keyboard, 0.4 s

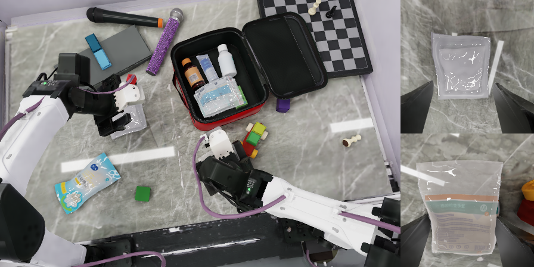R 59 750 51, -24 87 43, 87 0 49, 84. L -231 699 204, 48 87 14, 31 -2 -95, 80. Camera 767, -1 98 20, 100 1 0

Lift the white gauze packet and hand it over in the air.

R> a2 r2 j1 x4 L> x1
